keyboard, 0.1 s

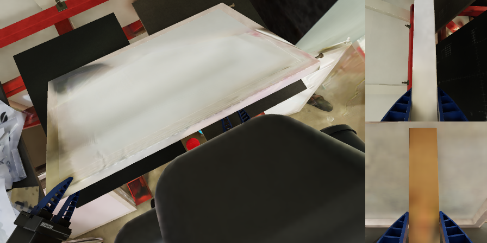R 142 660 157, -46 -46 76, 86 0 52, 36. L -246 514 -50, 30 40 87, 24 85 -47, 26. Camera 767, 0 98 18, 100 0 0

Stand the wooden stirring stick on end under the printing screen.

R> x11 L> f1 x10
